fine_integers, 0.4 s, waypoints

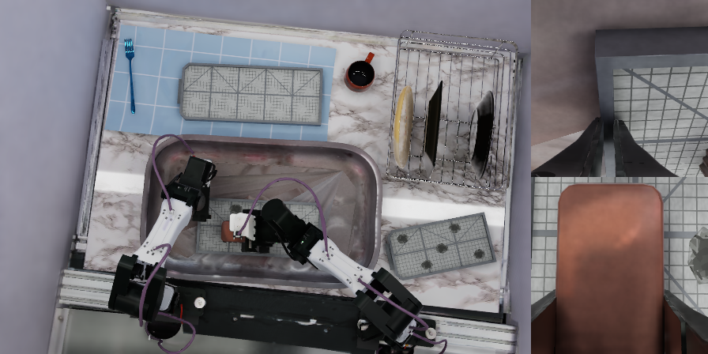R 198 120 49, -8 82 -57, 100 9 -1, 53. L 229 246 27, 6 -3 -100, 7 -100 3, 7. Camera 148 55 1505, 14 2 -99, 13 -99 0
19821,11953,4925,-15555,-16994,-7997,5251,22914,24620,2716,31072,1167,934,679

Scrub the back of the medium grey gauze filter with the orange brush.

19167,17131,4635,-15882,-16868,-7640,1133,23178,25121,1732,31270,1291,1054,0
